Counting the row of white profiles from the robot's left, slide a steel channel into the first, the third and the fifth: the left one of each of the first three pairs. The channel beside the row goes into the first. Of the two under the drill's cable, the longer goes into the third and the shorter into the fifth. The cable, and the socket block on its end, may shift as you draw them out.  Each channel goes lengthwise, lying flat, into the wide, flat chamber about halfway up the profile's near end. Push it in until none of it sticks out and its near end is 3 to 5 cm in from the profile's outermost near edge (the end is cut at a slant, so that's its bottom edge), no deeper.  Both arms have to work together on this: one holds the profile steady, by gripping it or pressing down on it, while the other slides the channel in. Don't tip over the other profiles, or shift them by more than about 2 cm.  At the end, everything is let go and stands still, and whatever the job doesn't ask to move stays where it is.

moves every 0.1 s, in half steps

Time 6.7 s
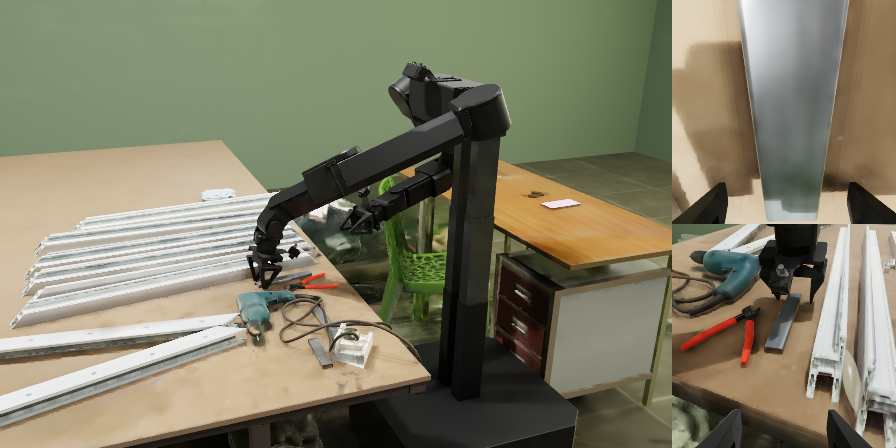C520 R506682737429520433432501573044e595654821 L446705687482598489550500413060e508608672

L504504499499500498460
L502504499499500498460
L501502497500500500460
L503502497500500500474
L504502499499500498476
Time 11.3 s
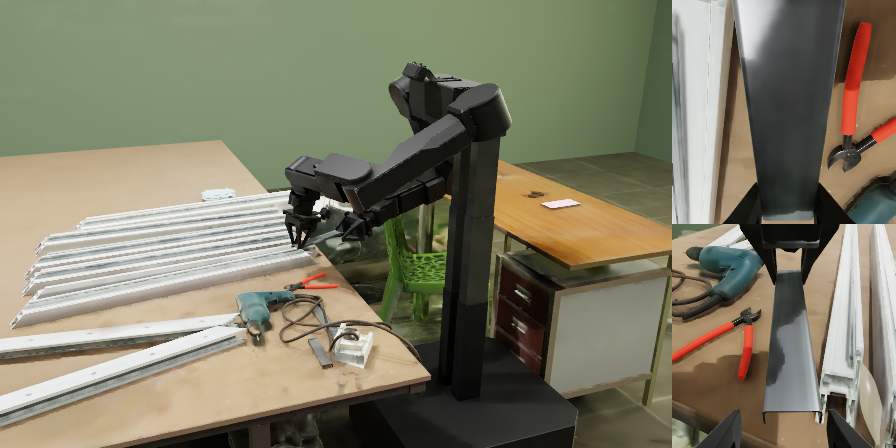C520 R500685730429522433431501573044e588661815 L472683704485598486568500427025e514615655

R486490490
R486488490
R489488491497500503460
R489488491497500503460
R489490493499500503472
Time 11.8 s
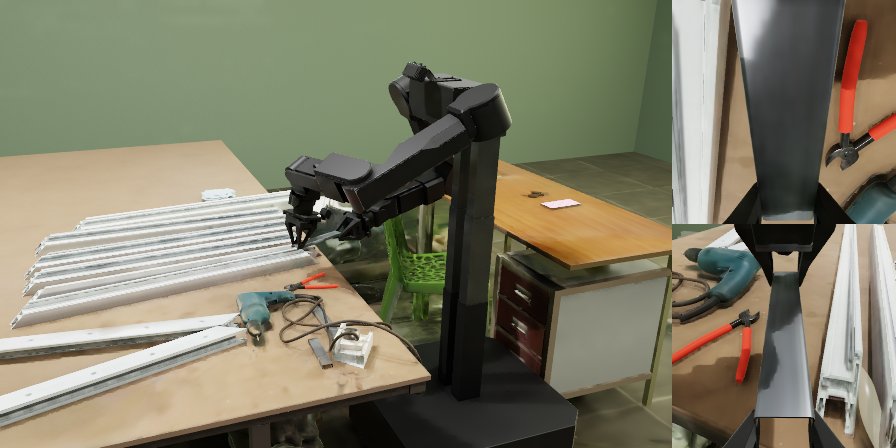C520 R499685729429522433431501573025e587661815 L472683704485598485568499427025e514615655

R494490494499500503476
R494490494499500503476
R496494495499500503476
R497494497
R497494497
R497494497
R497494499
R497494499
R499496498
R499496498
R499496498
R499496498
R499496498
R499496498
R499496498
R499496498
R499496498
R499496498 L501502504500500500521
R499496498 L501502504500500500521
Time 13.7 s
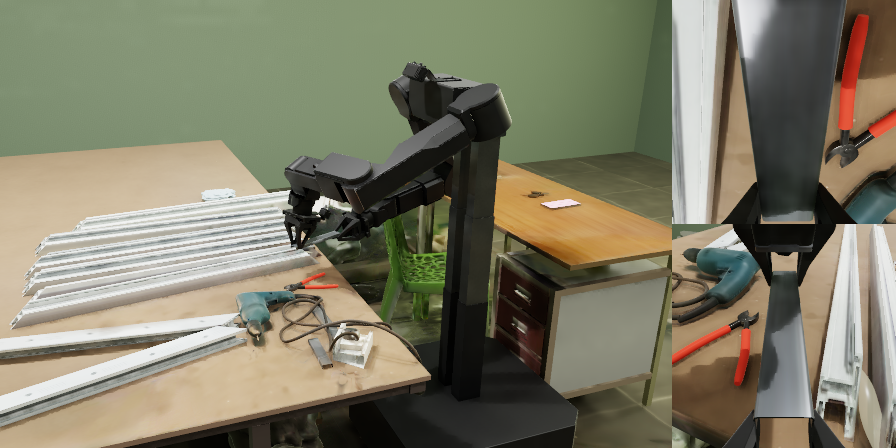C520 R498685728429521433431501573025e587661814 L471683703485598485568499427034e514615655

L501502504502500499519
R504504505
R506506506
R506506506 L499500496
R504506507
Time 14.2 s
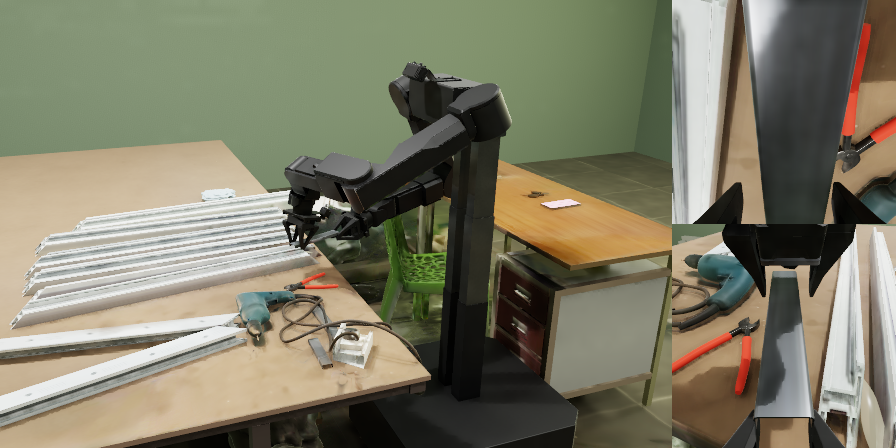C520 R497684728429520433431501573025e586662813 L472683704486598486569500427045e514615655

R517502520 L499478498
R531502532 L499454498
R553512548505502496490 L492450501507492502500e488450483
R559520559508506498490 L477450495510482505500e488440477
R570528559513512500490 L479474482518466503492
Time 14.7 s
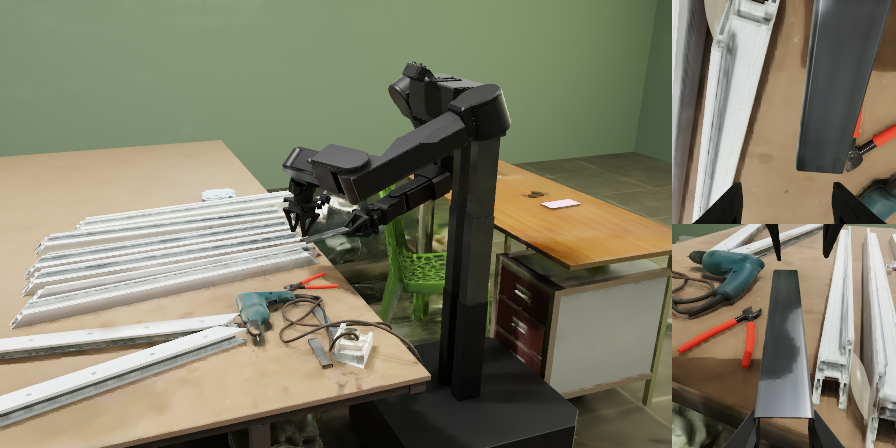C520 R506685736427520435433498574025e596655818 L472674710487599495574506433043e513609653

R574536560520520502490 L487496479529454499492
R578538559517524501490 L491508478534448495489
R580538552515524499490 L498516488538448494495e537530446
R571544550518520498490 L499520498538450494491e539540453
R564546547518518496490 L499518496536454495494
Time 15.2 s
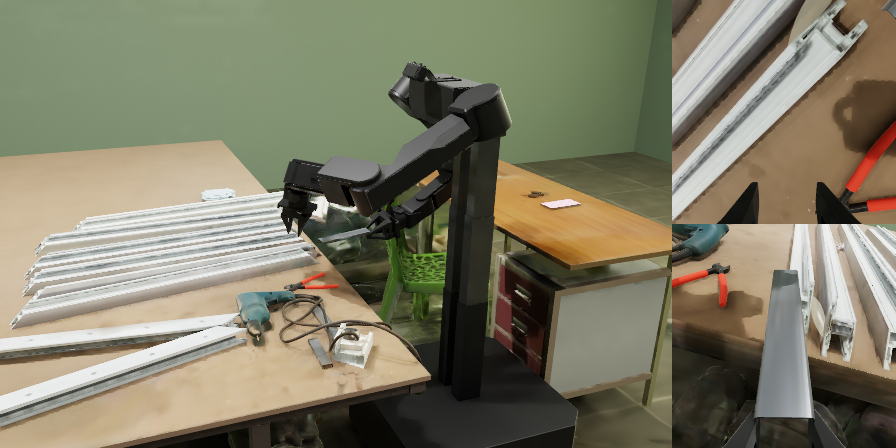C520 R521690747416523451447484583025e614645817 L469675710486598517594519470029e518613644

R533544536514512498490 L500520500541452495491
R507546523512506498490 L503520501541452495495
R487540517511502501490 L502518499539452496491
R476532510507502502490 L501516502539452496494
R476516504 L501516504541452495492
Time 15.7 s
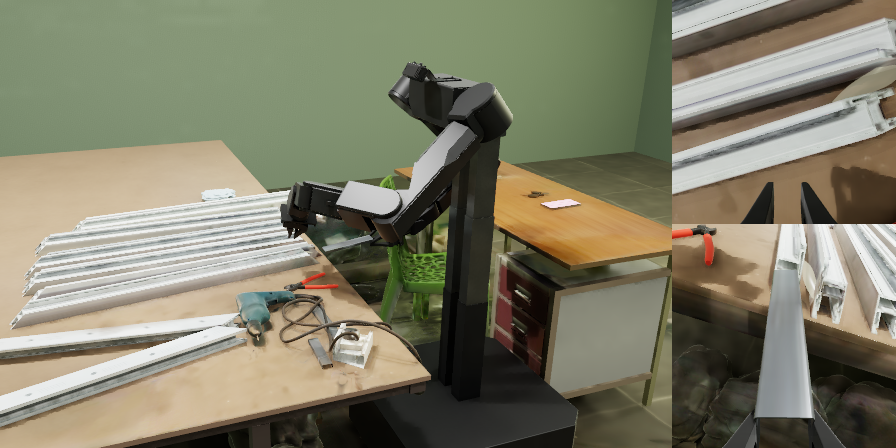C520 R524698752413526457451476584025e616644814 L467679714473586544595517525012e532631638

R487508504 L501518502541452495500
R497508505 L502518499539452496500
R497508505 L502518499539454496500
R498508507 L501528504528468495493
R497508505 L498542507515480495493
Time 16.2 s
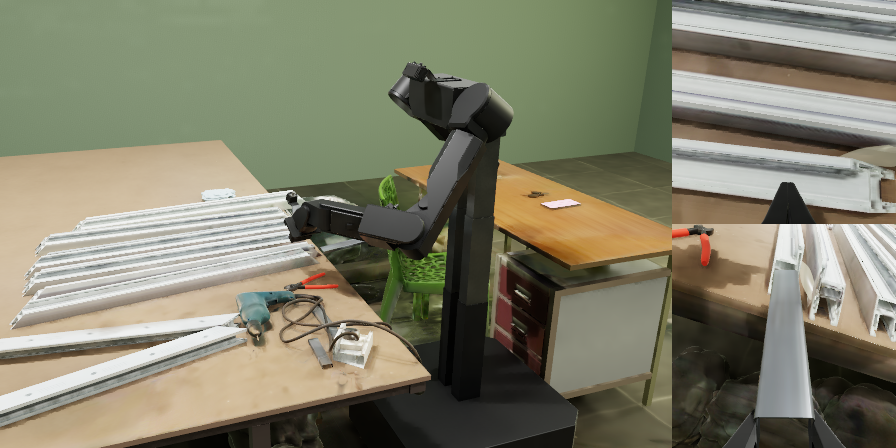C520 R523698752413526458451475584025e615645814 L466684717457571556580502560000e545645640

R497506505 L490550509506490498500
R498502501 L492560515
L498560507e502518527
L506560498e506516519
L506552494503496495500
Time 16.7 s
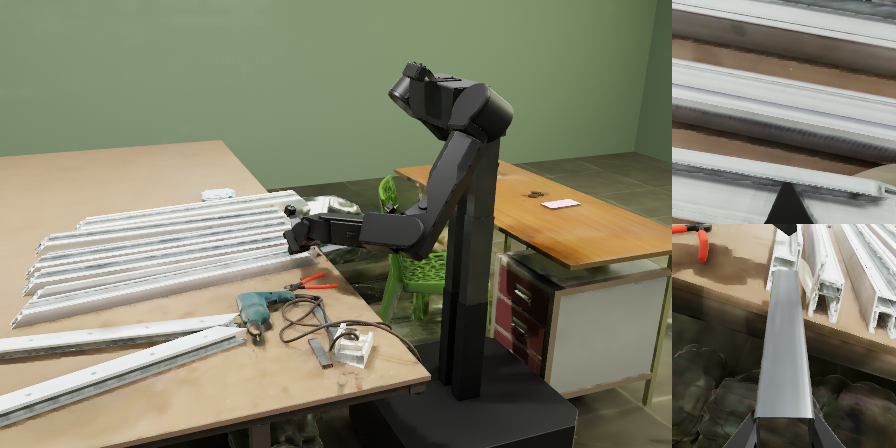C520 R523699752413526458452475584025e615645814 L464694720455570556578500562000e546649645

L502542487
L503528491
L505526490496498495500
L504524488496498495500
L504524488496498495500
L504524488496498495500
L504524488496498495500
L504524488496498495500
L504524488496498495500
L504524488496498495500
L504524488496498495500
L506524487496498495500
L506524487496498495500
L506524487496498495500
R486494496 L506524487496498495500
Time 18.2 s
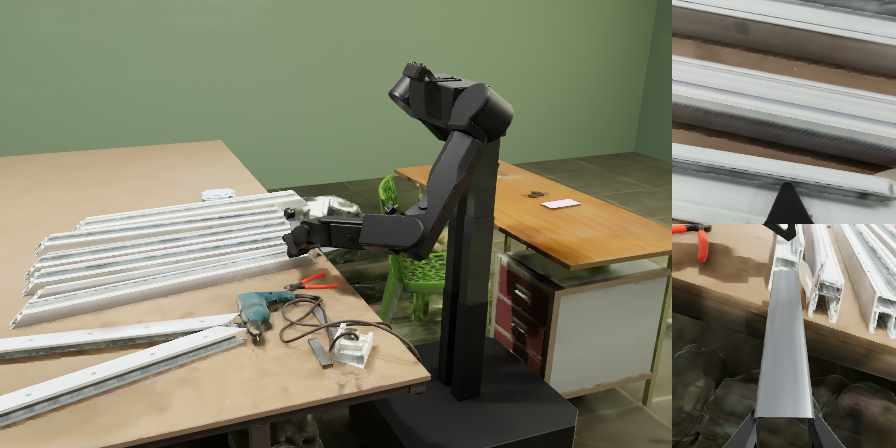C520 R523699752413527458452475584025e614646814 L463695720454568557578500562000e546649646

R470488493501500497490 L506524487496498495500
R455486483503500501490 L506524487496498495500
R448482475504498507490 L506524487496498495500
R459490478504498507490 L506524487496498495500
R473494482502498506490 L506524487496498495500
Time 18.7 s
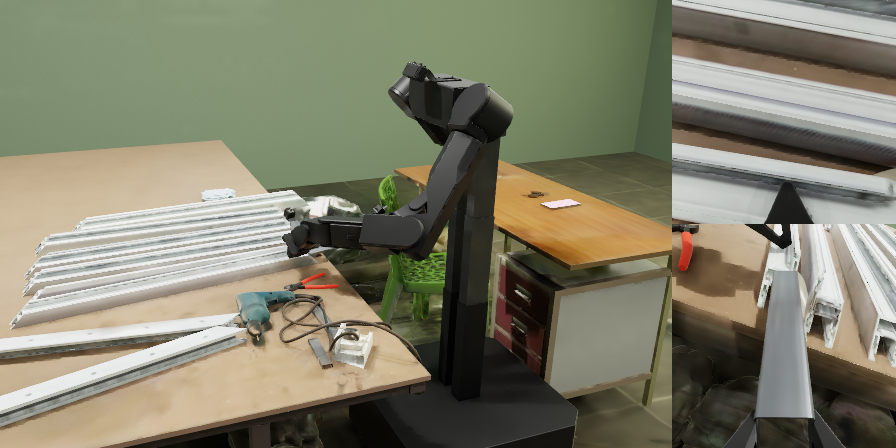C520 R513698749413527459452470583025e609651812 L463695720454568557578500562000e546649646

R489502487 L506524487496498495500
R494502487 L506524487496498495500
R500504487499500498490 L506524487496498495500
R504504486497500497490 L506524487496498495500
R507504483492500494490 L506524487496498495500
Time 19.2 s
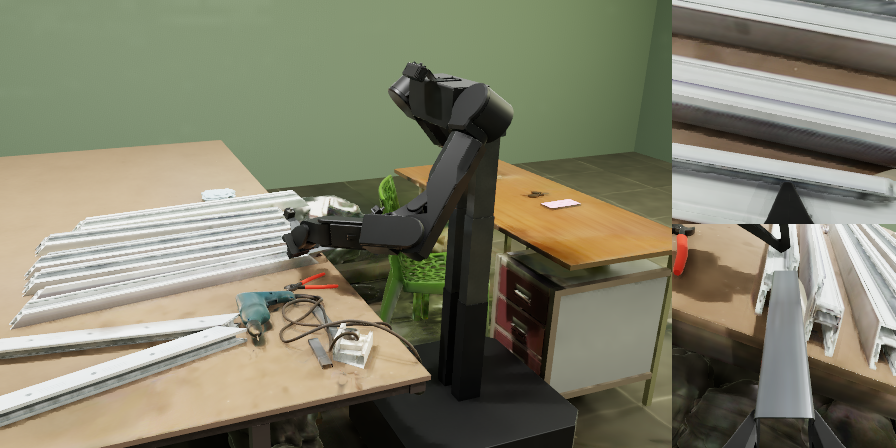C520 R511698748412527460453470583025e608652810 L463695720454568557578500562000e546649646

R509506482489498493490 L506524487496498495500
R510506484485498492490e490502509 L507524489496498495500
R508508487482498491490 L506524487496498495500
R507510489480496490490 L507524489496500495500
R504508494477498487490 L507524489496498495500
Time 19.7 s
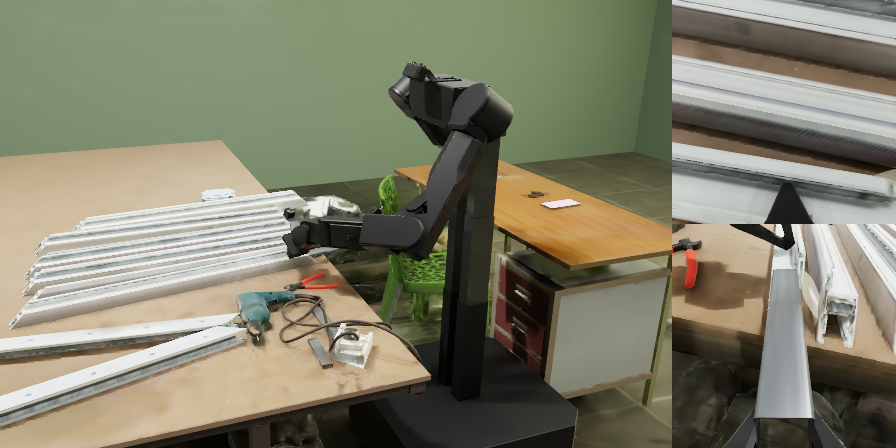C520 R512699745414527457453488587025e607653810 L463695720454568557578500562000e546649646

R503506497477498488490 L506524487496498495500
R503504497477498488490 L507524489496500495500
R497504497487496494490 L507524489496498495500
R490502495 L506524487496498495500
R492502494 L509524489496500495500
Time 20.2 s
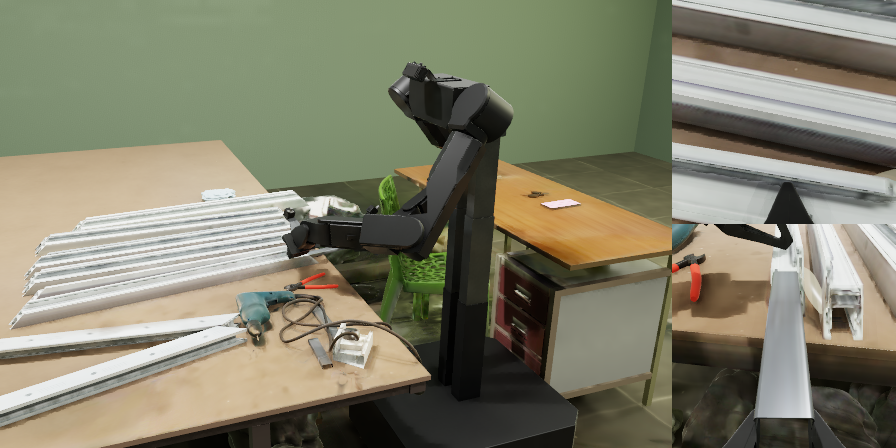C520 R511700745416526453452501588025e605654812 L463695720454568557578500562000e546649646

R492500494 L507524489496498495500
R492500494 L506524487496498495500
R487498492499498503490 L507524489496498495500
R489498493 L507524489496498495500
R497500497 L509524489496500495500
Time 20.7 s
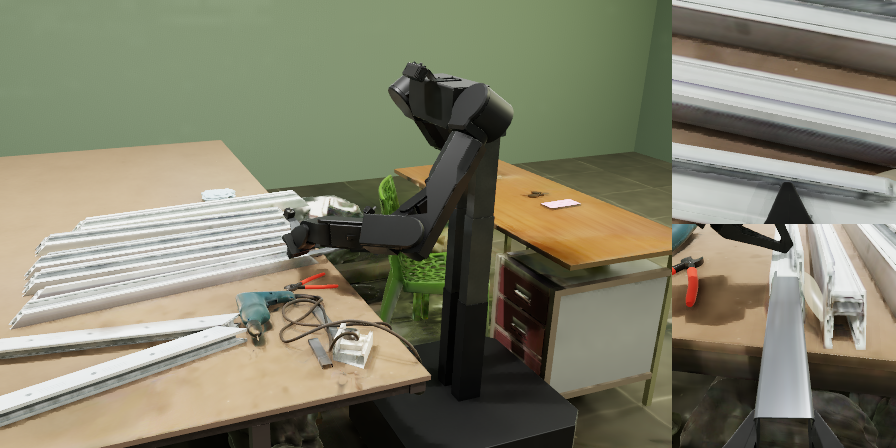C520 R509700744415526453452501588025e603655811 L463695720454568557578500562000e546649646

L509524489496500495500
L506524487496498495500
L507524489496498495500
L506524487496498495500
L507524489496498495500
L507524489496498495500
L509524489496500495500
L509524489496500495500
L507524489496498495500
L506524487496498495500
L507524489496498495500
L507524489496498495500
R487504492 L509528489496500495500
R472506484499500503490 L508532487496500495500
R450502470 L508532485494498496500
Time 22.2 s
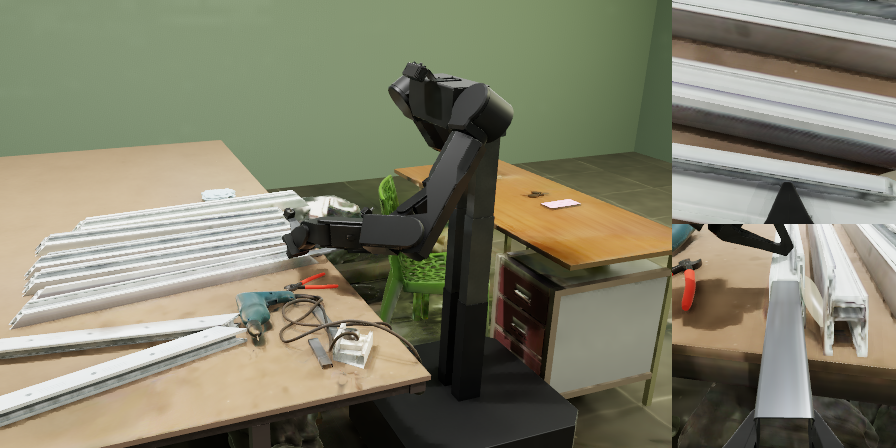C520 R505701742416525453451500587025e600657810 L463695720454567558578500562000e546650646

R441502462 L508532485494498494500
R438500457 L510532486494498494500
R439500455 L510532486494498494500
R439500455 L510532486494498494500
R439498455499500503490 L512532486494498494500
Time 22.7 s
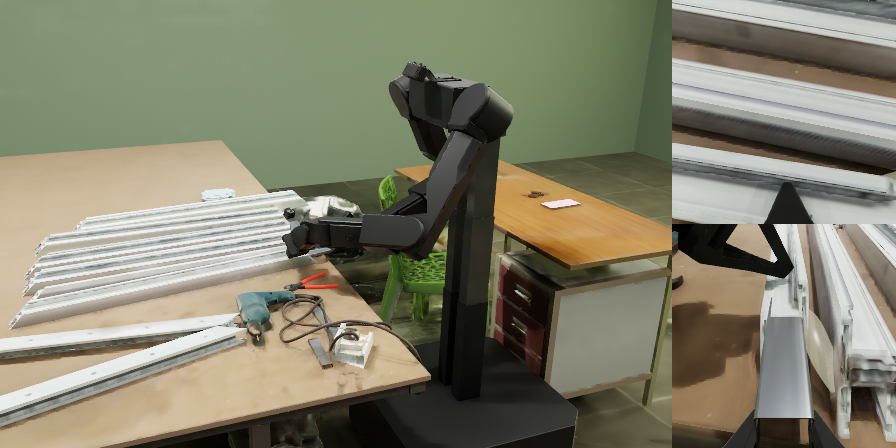C520 R490701734415524453451500587025e589665803 L463695720454567558578501562000e546650646

R446498459 L512532486496498493500
R457498464 L512532486496500493500
R478500478 L512532486496500493500
R493498485e486504496 L510532484494498494500
R501498489 L510532484493498492500
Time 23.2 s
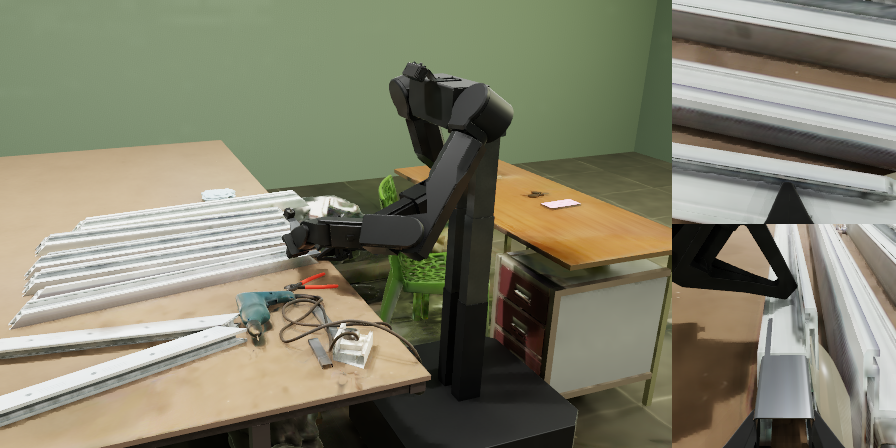C520 R483701730415524453452500588025e582668799 L463695720454567558578501562000e546650646

R501498489 L512532486493498492500
R501498491 L512532486496498493500
R501498491 L512532486496498493500
R501498491 L512532486496498493500
R499498492 L512532486496498493500
R501498491 L512532486496498493500
